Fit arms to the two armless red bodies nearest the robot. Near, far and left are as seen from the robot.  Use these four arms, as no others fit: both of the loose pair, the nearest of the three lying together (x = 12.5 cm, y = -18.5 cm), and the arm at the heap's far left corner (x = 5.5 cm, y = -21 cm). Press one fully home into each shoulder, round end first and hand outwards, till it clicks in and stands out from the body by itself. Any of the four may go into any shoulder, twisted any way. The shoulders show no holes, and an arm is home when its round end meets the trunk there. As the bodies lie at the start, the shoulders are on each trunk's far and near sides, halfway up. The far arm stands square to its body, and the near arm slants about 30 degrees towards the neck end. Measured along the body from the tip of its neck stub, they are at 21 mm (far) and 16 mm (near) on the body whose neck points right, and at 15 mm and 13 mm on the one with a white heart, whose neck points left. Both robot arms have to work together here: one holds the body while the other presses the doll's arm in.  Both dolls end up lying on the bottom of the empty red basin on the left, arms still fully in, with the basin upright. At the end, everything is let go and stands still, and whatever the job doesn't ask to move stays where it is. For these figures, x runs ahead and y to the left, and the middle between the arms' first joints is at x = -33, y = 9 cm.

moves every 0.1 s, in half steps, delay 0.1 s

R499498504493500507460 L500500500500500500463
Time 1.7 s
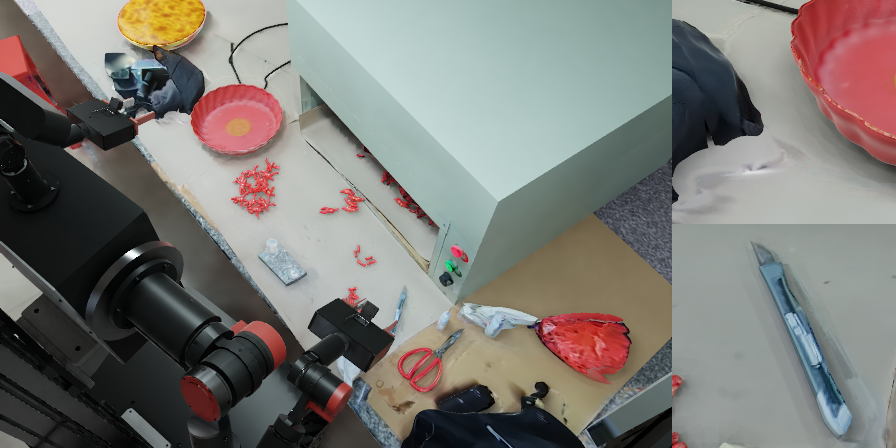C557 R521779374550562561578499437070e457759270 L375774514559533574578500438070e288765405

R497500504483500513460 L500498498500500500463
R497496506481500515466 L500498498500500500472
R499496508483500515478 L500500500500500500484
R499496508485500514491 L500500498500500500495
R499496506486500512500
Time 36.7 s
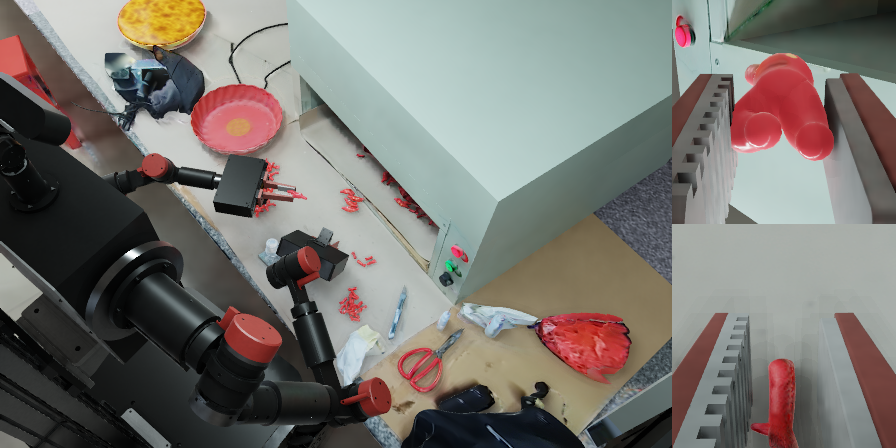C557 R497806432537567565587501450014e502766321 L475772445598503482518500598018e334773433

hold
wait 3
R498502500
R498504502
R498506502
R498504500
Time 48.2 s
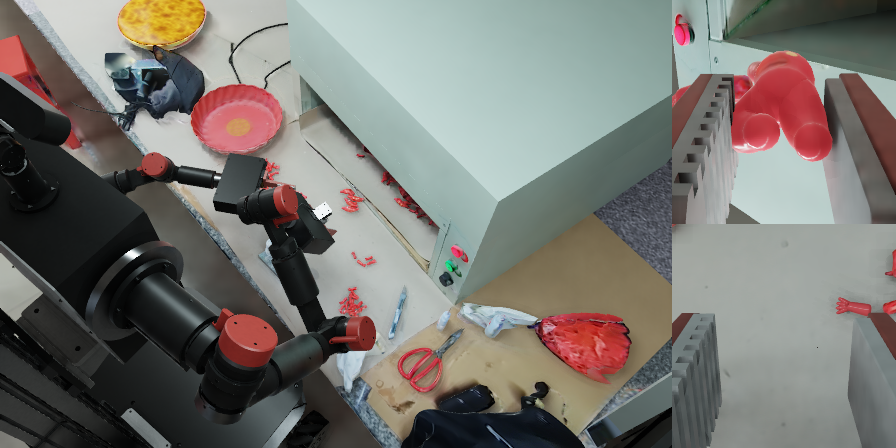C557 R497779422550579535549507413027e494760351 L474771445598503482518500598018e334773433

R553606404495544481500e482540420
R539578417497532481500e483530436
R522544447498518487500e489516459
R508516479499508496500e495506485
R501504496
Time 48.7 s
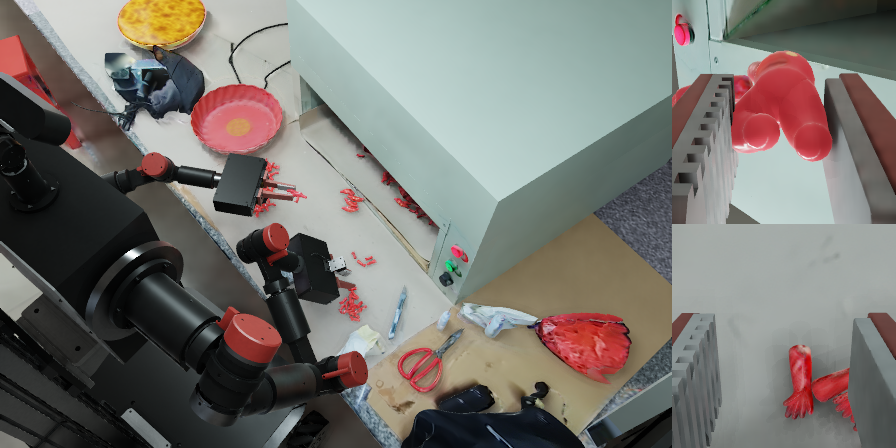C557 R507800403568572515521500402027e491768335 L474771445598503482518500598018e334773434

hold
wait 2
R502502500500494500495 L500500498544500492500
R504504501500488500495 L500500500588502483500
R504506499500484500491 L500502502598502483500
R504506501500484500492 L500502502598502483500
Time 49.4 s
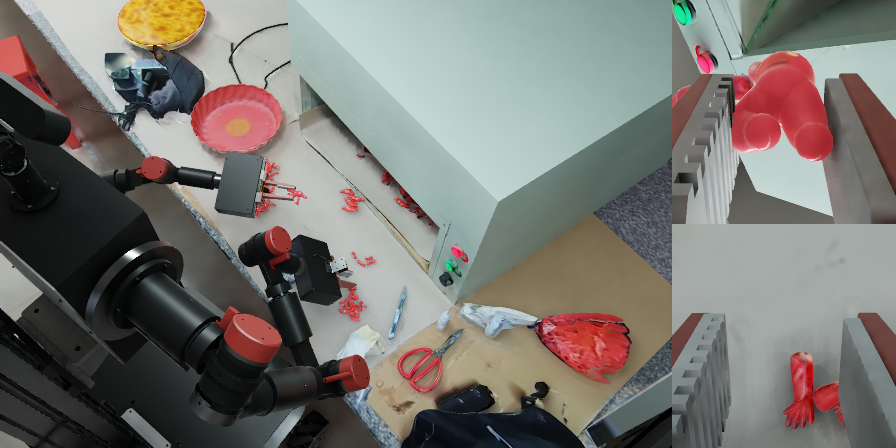C557 R508800404567572519526501403021e492768333 L475771445598502482517458589018e332773439

R506508499500482500500 L500502500600502483500
R506508501500480500500 L500500502600502483500
R506508499500480500500 L500500500601502481500
R506508499500480500500 L500500502595502482500
R504506499500488500500 L500500502557502490500
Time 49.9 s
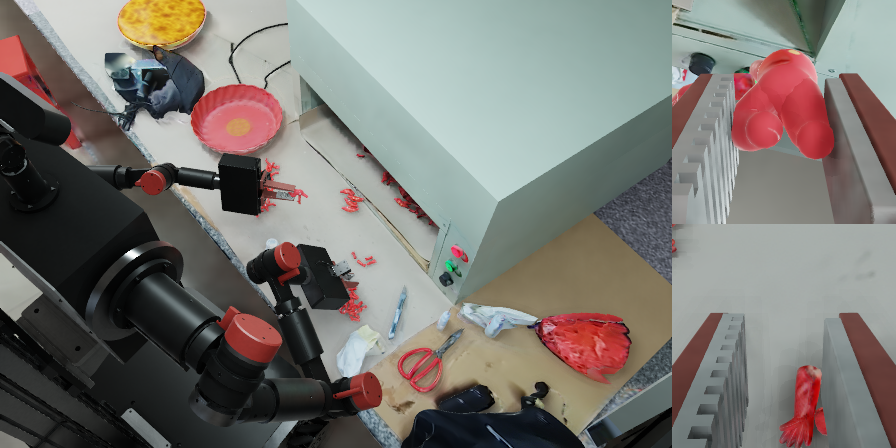C557 R509802404563572530542501409015e498767324 L475771445599503483505402516018e330771453

R502506498500490500500 L500500500552502491500
R502506500500486500500 L500500500567502489500
R504506499498488498500 L500500500563502489500
R504504501500490498500 L500500500559502490500
R502506500500492500500 L500500500559502490500
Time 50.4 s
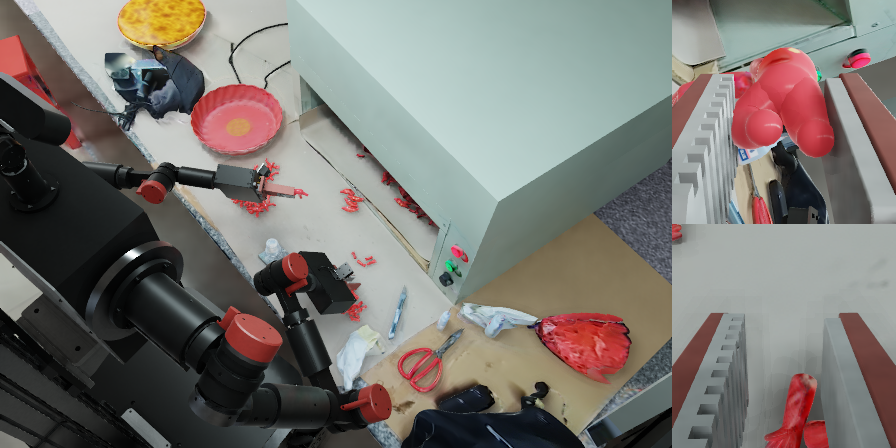C557 R510804404559571537552501415015e502766318 L475771445598503483496408460018e329770457

R504506499498492500500 L500500500559502490500
R502504498500494500500 L500500500544500492500
R502504498500496500500 L500500500548500490500
R502506500 L500500500563502489500
R500506500500496500500 L500500500567502487500
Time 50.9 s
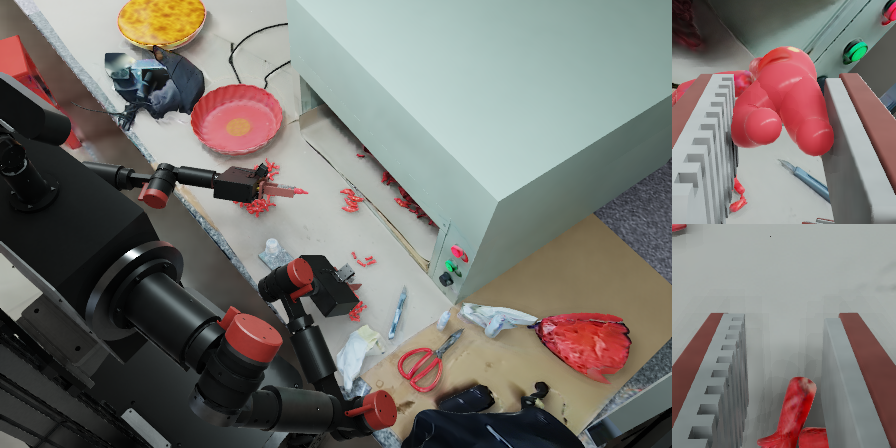C557 R511805404557571540557501418015e504765315 L475771445599503483488441420018e329770458

R500506500 L500500500569502488500
R500506500 L500500500573502486500
R500506500 L500500500565502487500
L500500500534500494500
L500500500506500499500
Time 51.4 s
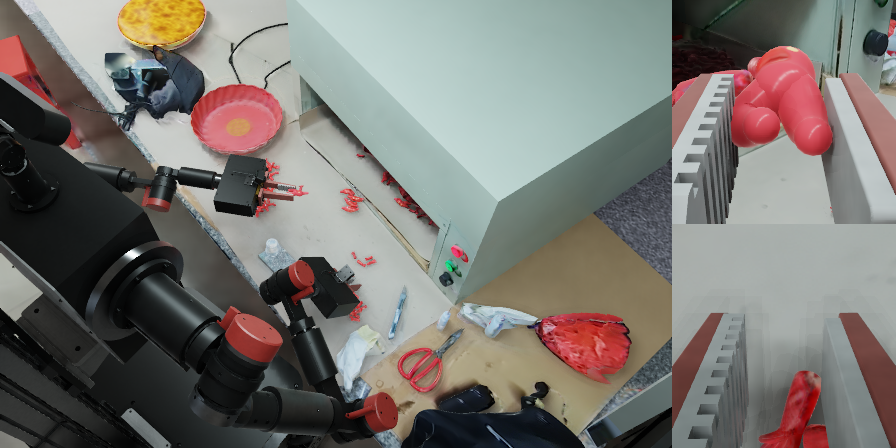C557 R510806404556571541559501419015e504765314 L475772445598503483483499402018e329770458

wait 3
R500502498
R500504498
R501504496
R500504498
R500504498
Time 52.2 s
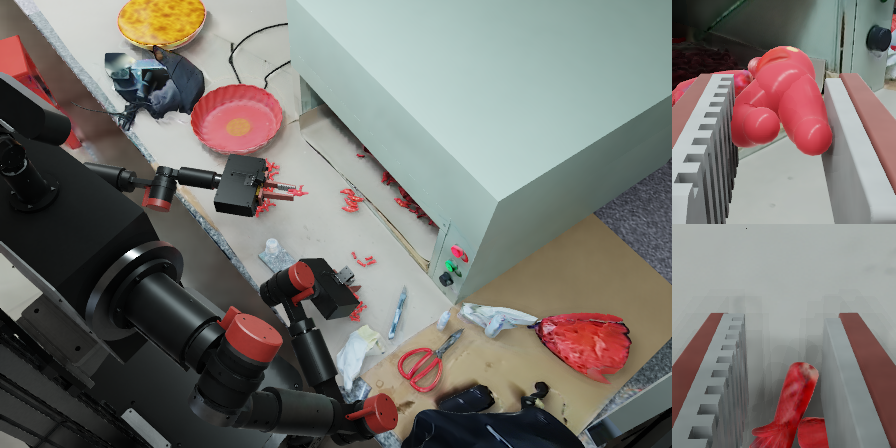C557 R510807404556572541559501419015e504765313 L475772445598503483483500401018e329770458

R500506500
R500506500
R500506500e489506492
R500504500e487506492
R498504500
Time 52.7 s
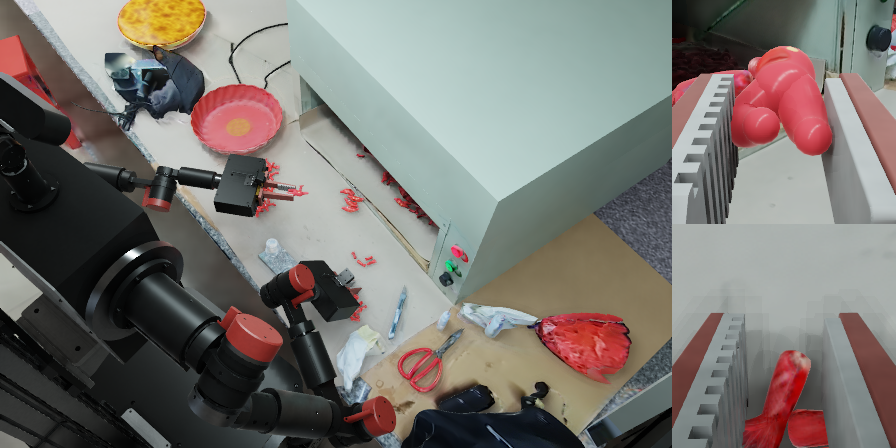C557 R511809403556572541559500419015e503765312 L475772445598503483483500401018e329770458

R500506500
R500506500
R500500500
R500500500
hold
R498500498
R498498498
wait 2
R500498500
R500498500500500500495
R500500500500500500495
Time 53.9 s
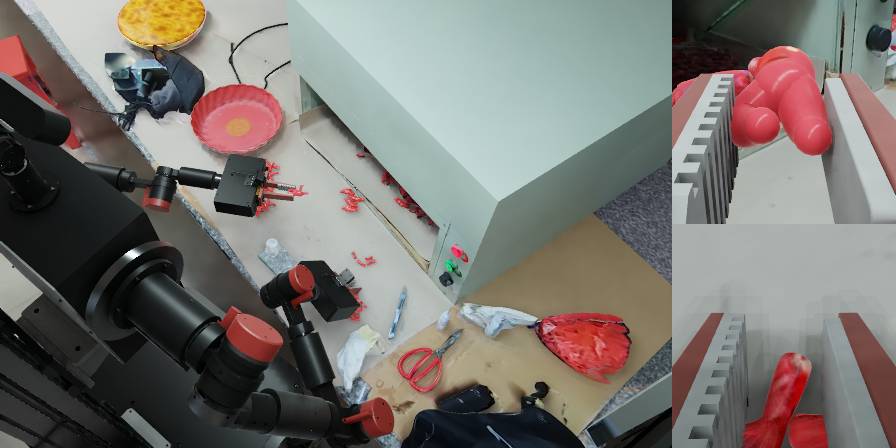C557 R511809404557571541559500419014e502766312 L475772445598503483483500401018e329770458

R500500500500500500494
R500500500500500500495
R500500500500500500495
R500498500500500500495
R500500500500500500495
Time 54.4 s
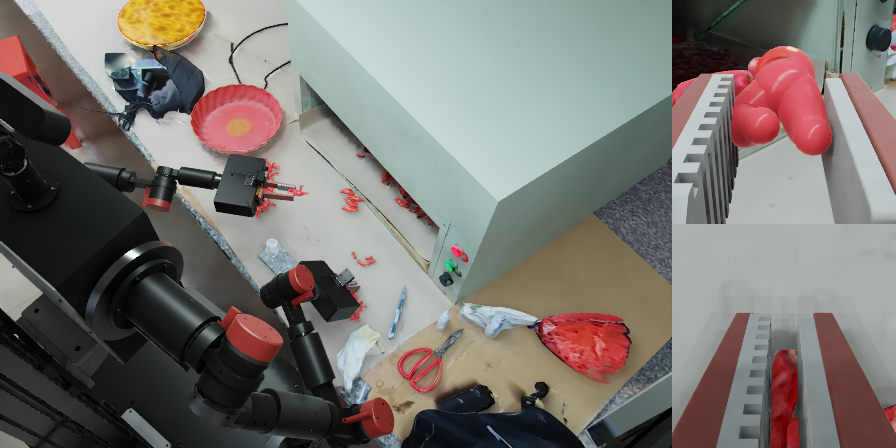C557 R511809404557571541559500419005e502766312 L475772445598503483483500401018e329770458

R500500500500500500495
R500500500500500500505
hold
hold
hold
hold
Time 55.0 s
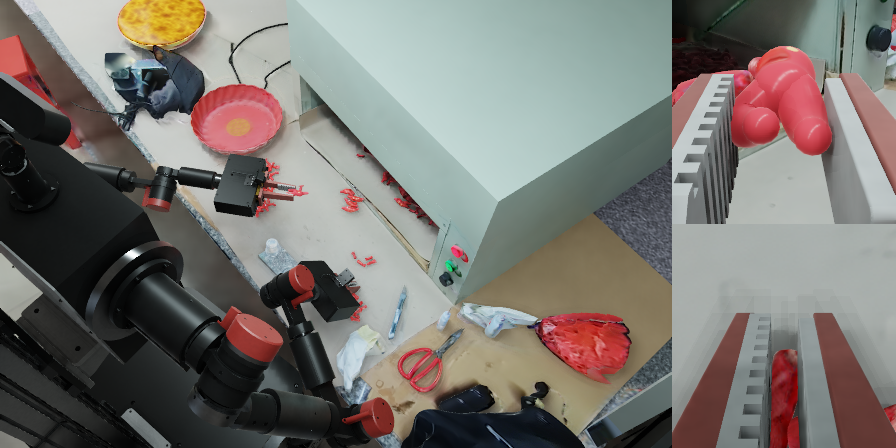C557 R511809403557571541559500419005e503766312 L475772445598503483483500401018e329770458

R498488500500498500500
R498474502500496500500
R490466512498484500500
R484462520498472500500
R482464523498466502500
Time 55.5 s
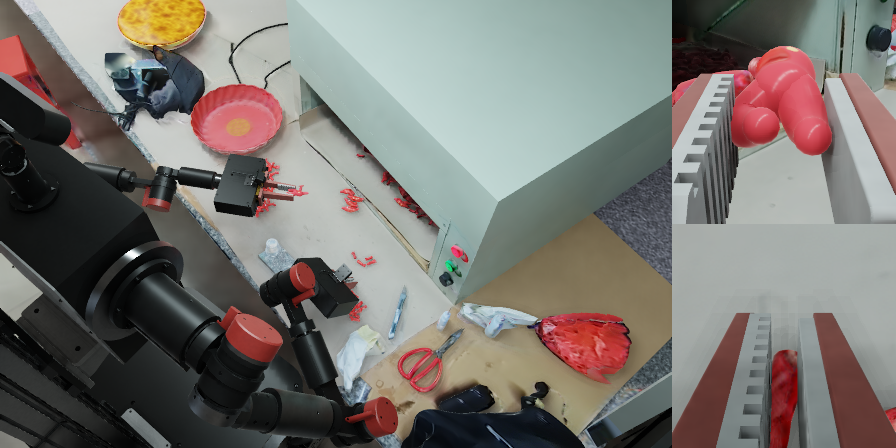C557 R508804405553572545566499425005e505764312 L475772445598503483483500401018e329770458

R480468523498464502500
R479468525498464502500
R479468525498464502500
R479466525498462502500
R479468525498462502500
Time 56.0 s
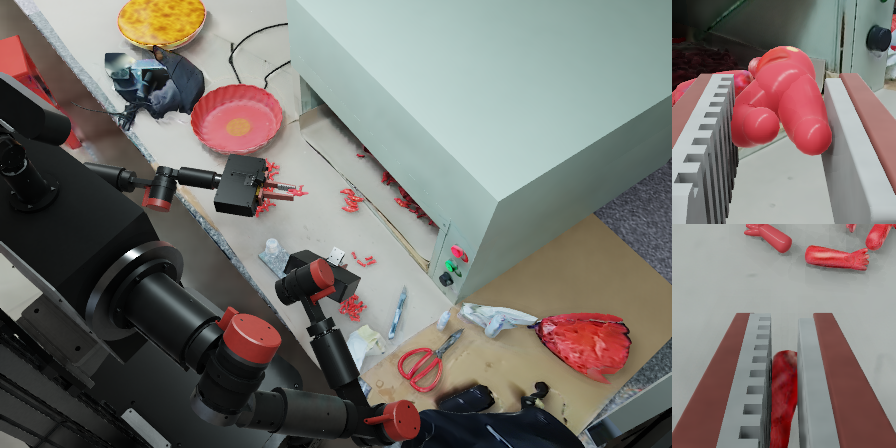C557 R502795411533574558587499451005e515757311 L475772445598503483483500401018e329770458

R479468525498464502500
R480468523498464502500
R479468525498464502500
R477468524498464502500
R475470526498462502500
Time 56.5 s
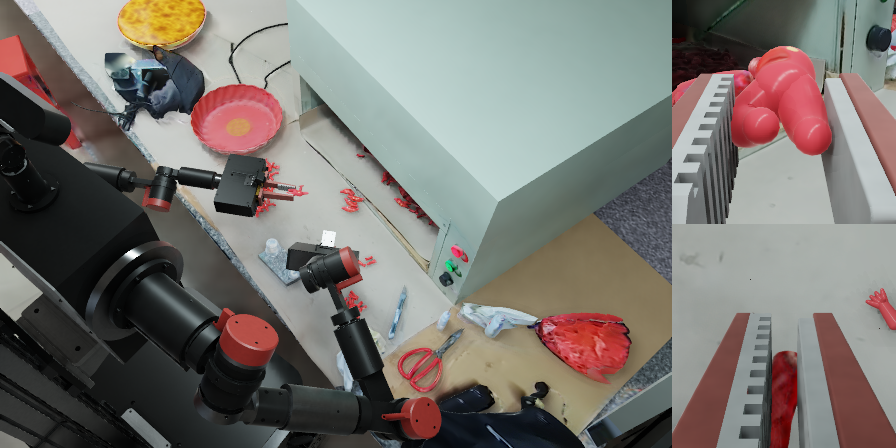C557 R495787418510576564599499485005e523749312 L475772445598503483483500401018e329770458

R477472528498462502500
R475472528498464502500
R475472528498464502500
R473474528498464502500
R473474528498464502500e496500544
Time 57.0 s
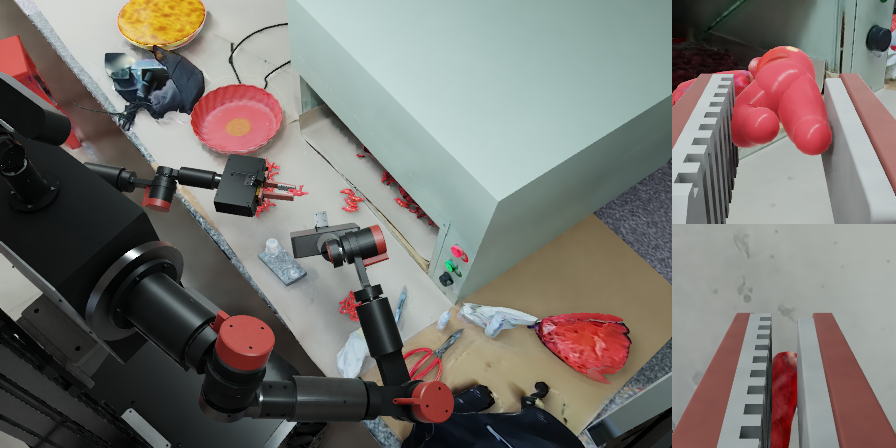C557 R490780424490578562598499517005e529743318 L475772445598503483483500401018e329770458

R473474528498462502500e491504549
R471474527497464504500
R474470534498470502500
R473468538498476502500
R480474533498488502500e474510556
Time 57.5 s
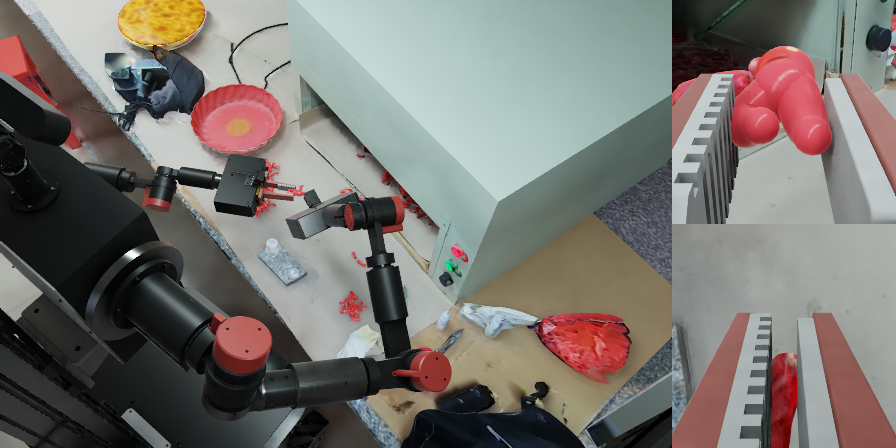C557 R483773432470579553587501549005e528741331 L475772445598503483483500401018e329770458

R487478528e468522545
R491490515
R495496505
hold
hold
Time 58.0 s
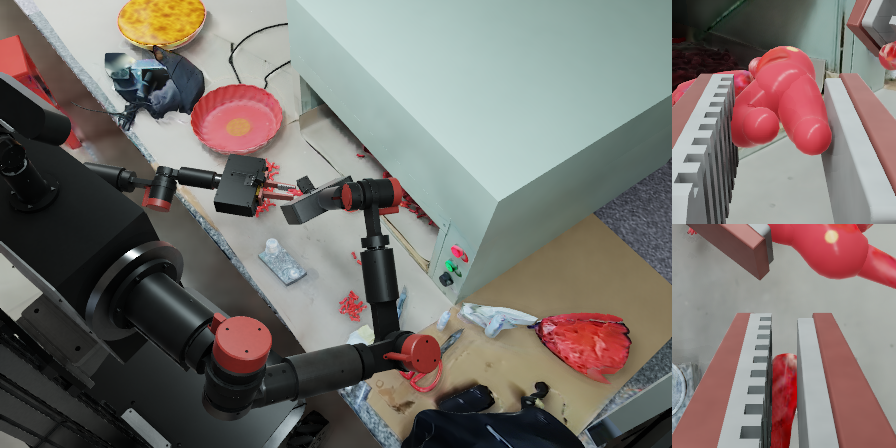C557 R479769437466579550584502554005e524743340 L475772445598503483483500401018e329770458

hold
R502500502
R501500504
R501500504
R503500507e480520509
R503498507e476522510
R499500506
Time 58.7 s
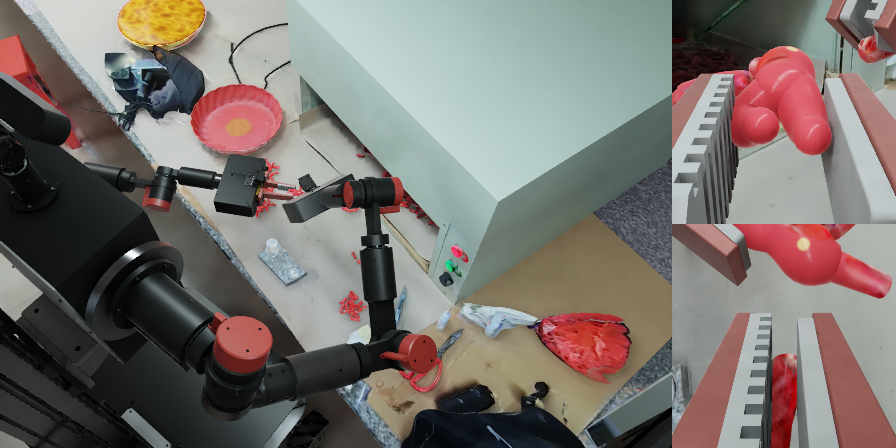C557 R480769438466579551585502553005e522744341 L475772445598503483483500401018e329770458

R501500506
R501500504
Re487512504
Re487512504
hold
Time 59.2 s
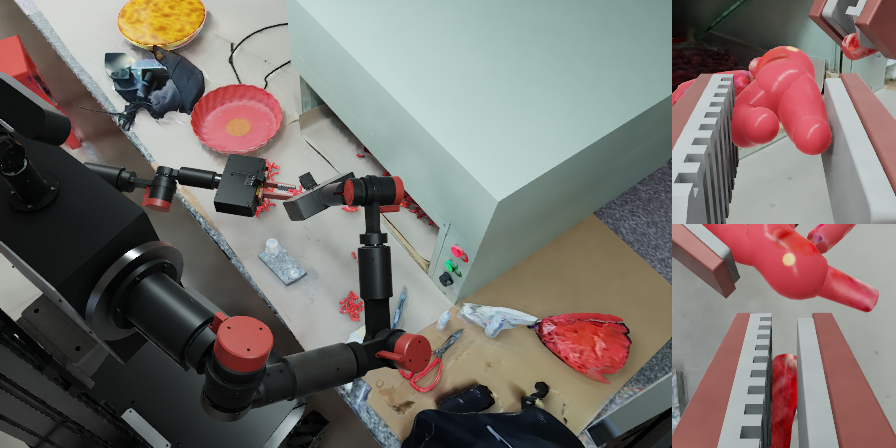C557 R480769439466579551585502553005e520746343 L475772445598503483483500401018e329770458

hold
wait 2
R498500502
R495500503
R495502503
R497502504e485512505
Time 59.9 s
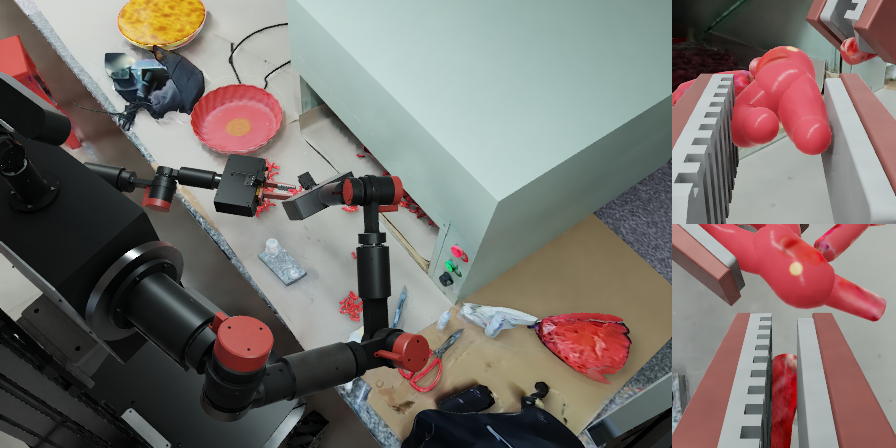C557 R480769439466579551584502554005e519746344 L475772445598503483483500401018e329770458

R497500504e481514507
R495500505
R497502506
R497502506
R497500506
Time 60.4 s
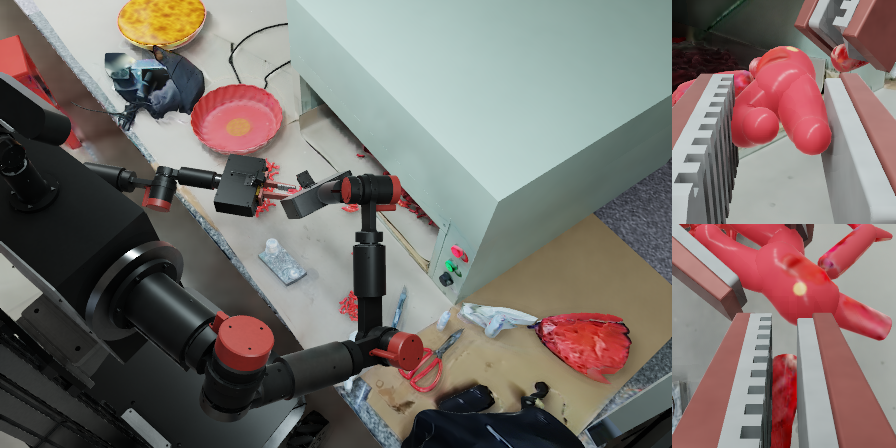C557 R479769440466579550585502553005e516748345 L475772445598503483483500401018e329770458

R497500506e484510507
R497500506e481512507
R497500506
R497500506
R497500506
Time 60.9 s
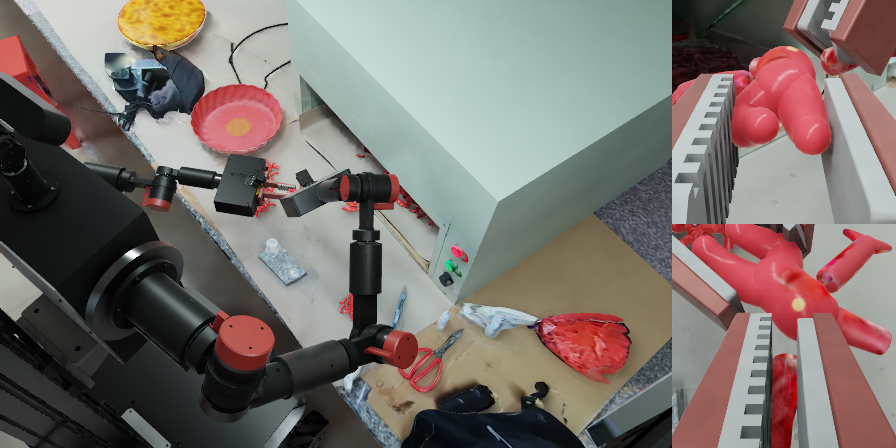C557 R478769442466580550585502553005e514749347 L475772446599503483483500401018e329770458

R497500504
R497500504
R497500506e484510507
R497502508e480512509
R495500507
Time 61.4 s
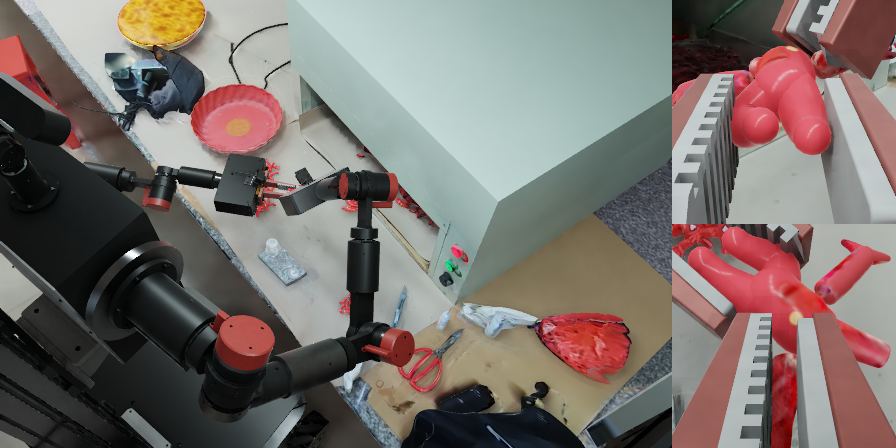C557 R478770443467580550585502553005e512750348 L475772446599503483483500401018e329770458

R495500505
R497500506
R497500504
R500500500
hold
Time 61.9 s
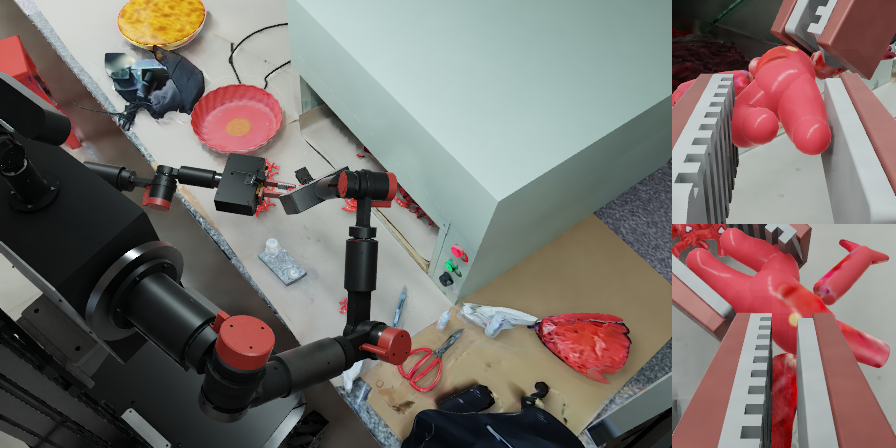C557 R478770443467580550585502553005e511751349 L474773447599504484484500401018e329769458

hold
hold
R500500498
R503500494
R503498496500500500514
R500498500500500500509
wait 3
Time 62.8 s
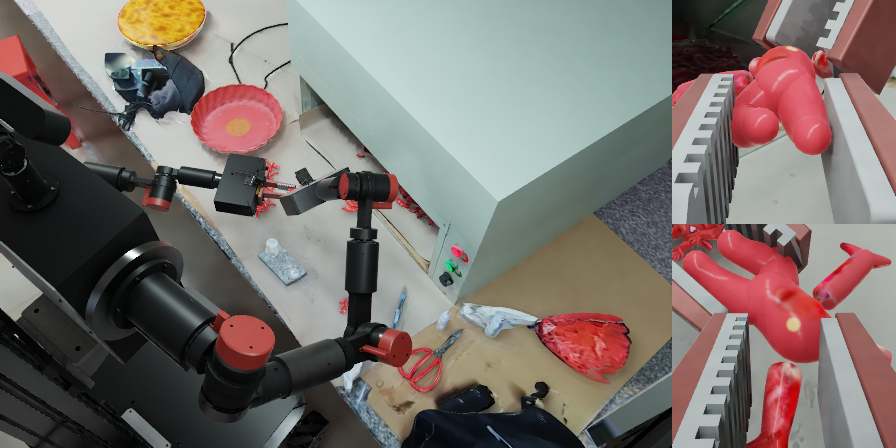C557 R478770443466580550585503553014e512751348 L475772446599503483483500401018e329769458

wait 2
R505490493
R511480484
R514476480500500500513
R513476482500500500513e500498500
R506486489484538524506e480510509
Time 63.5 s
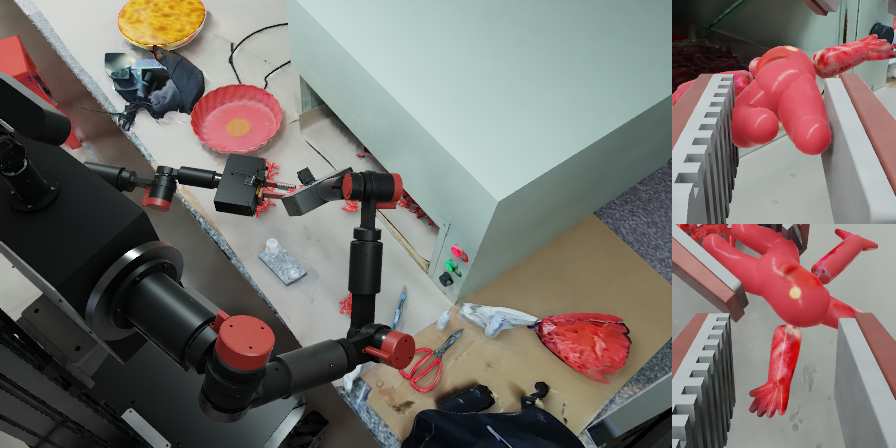C557 R480766440466579550585502553024e512750348 L475772446599503483483500401018e329769458

R501496496467576547500
R498500500464584553500
R500500502464582553500
R498502500464582555500
R498500500464584555500
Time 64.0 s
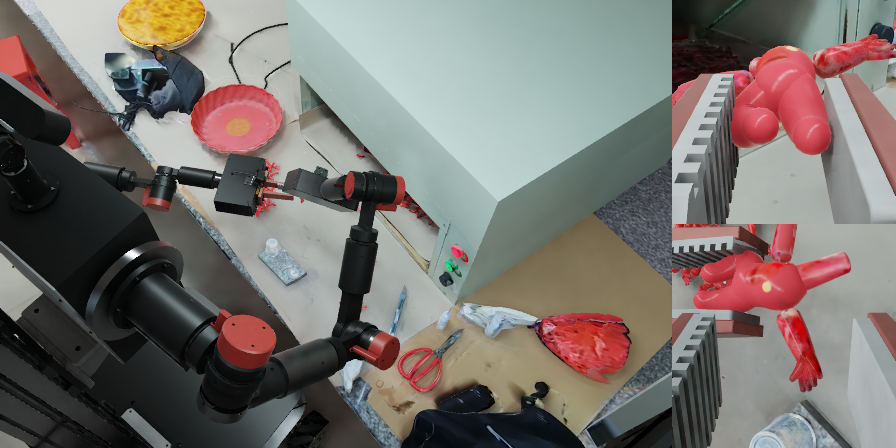C557 R481764439466580550586548482027e506753351 L475772446599503483483500401018e329769458

R498500500481546529500
R498500500497508506500
hold
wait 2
R505504507496506501500e499498506
R522514526489520504500e495492519
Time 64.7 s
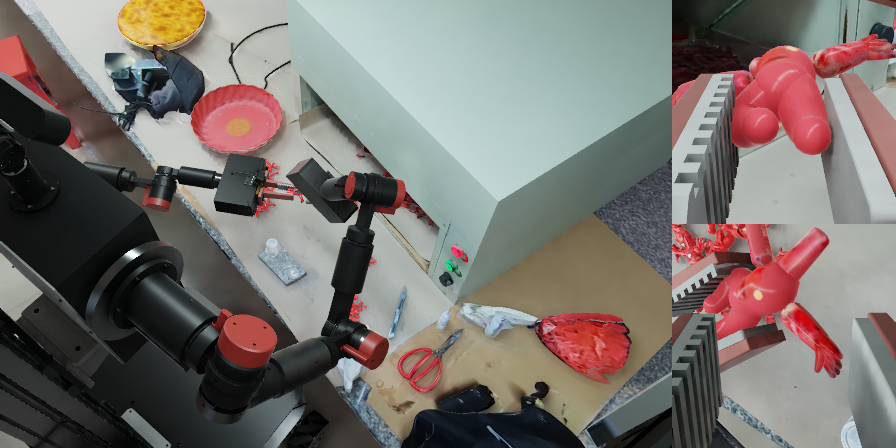C557 R481765439466580550566558453027e501755354 L475772446599503483483500401018e329769458

R540528548482538509500e488486532
R552544562474554510500e484478544
R560558563468562509500e478472553
R561568555465566504500e474468558
R558572543464566500500e472464558
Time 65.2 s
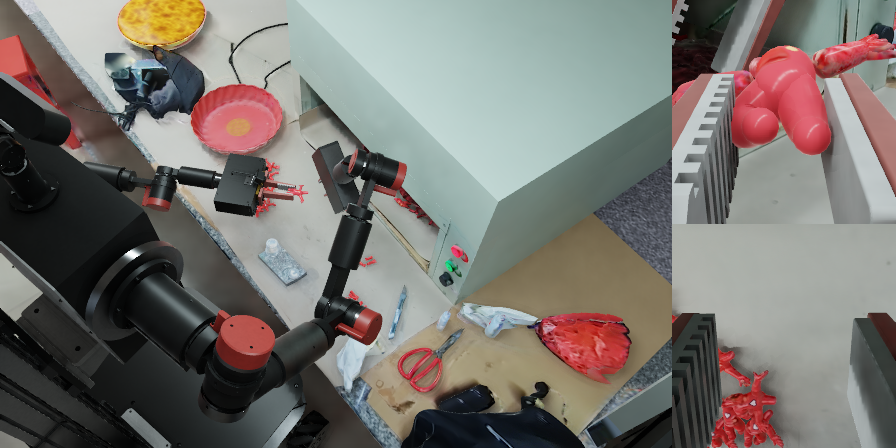C557 R494776453482588543532547418027e497750363 L475772446599503483483500401018e329769458

R552568527467562494500e472462554
R544560514470556489500e471464548
R536550502474544485500e473468540
R527534499482532487500e479476529
R515518497491518492500e489486516
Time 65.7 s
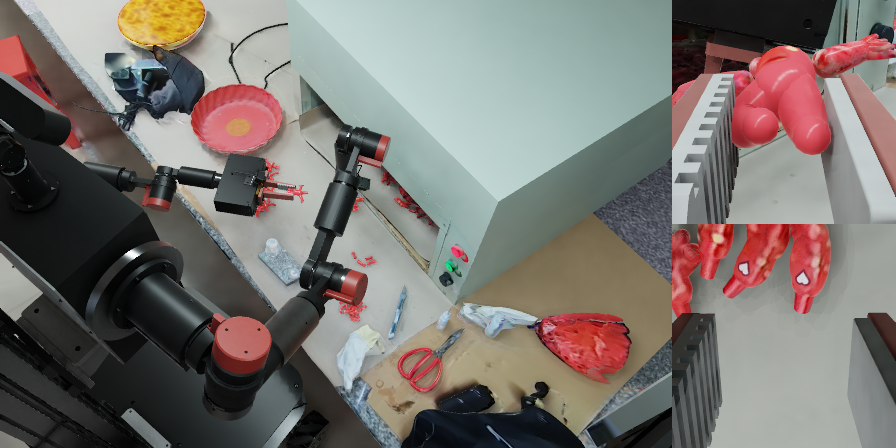C557 R507792457506598521486521403027e490741376 L475772446599503483483500401018e329769458

R504506499496506497500e495496505
hold
hold
hold
hold
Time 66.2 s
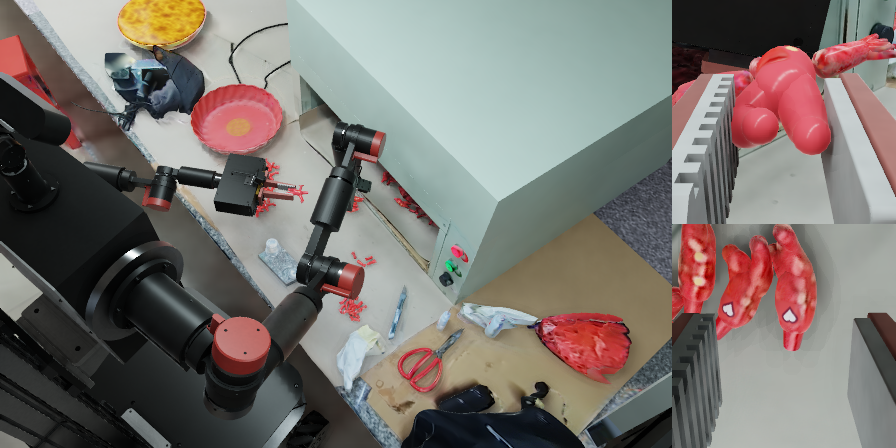C557 R508794457509598517482518403027e489739377 L475772446599503483483500401018e329769460

L488482524
L476466546
L469456562
L464450567
L463448571
L463450571
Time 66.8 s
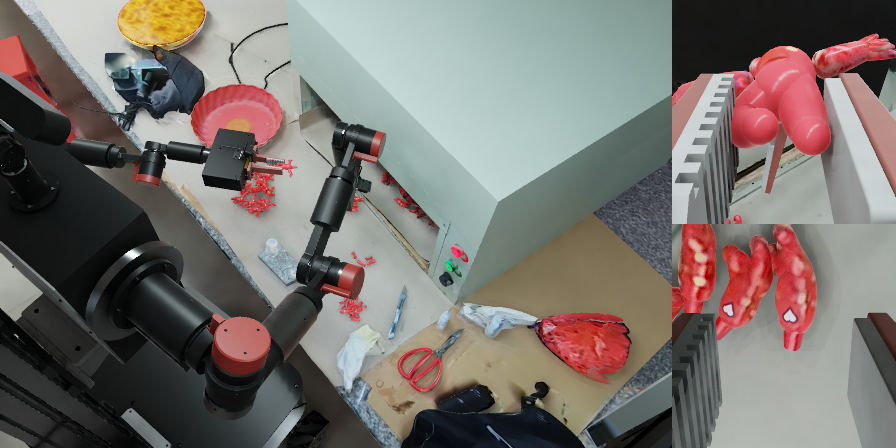C557 R508794457509598517482519403027e489739377 L468761459599502483483500401018e323763472

L467454563
L472458558
L484478532
L496496510
L500500498
